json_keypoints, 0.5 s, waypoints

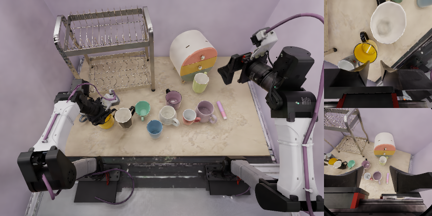R 301 -241 421, 89 37 -26, 39 -92 -1, 89. L 232 299 129, 24 -29 -93, -83 -56 -4, 35. Camera -114 10 858, 49 -1 -87, 0 -100 1
{"right": {"points": [194.8, -285.9, 452.9, 280.4, -190.7, 421.6, 322.5, -291.3, 420.9]}, "left": {"points": [203.5, 334.0, 239.9, 209.4, 283.3, 127.8, 255.1, 314.1, 129.8]}}

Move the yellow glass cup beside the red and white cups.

{"left": {"points": [207.1, 325.1, 186.0, 212.2, 274.0, 74.2, 256.4, 305.6, 75.0]}}
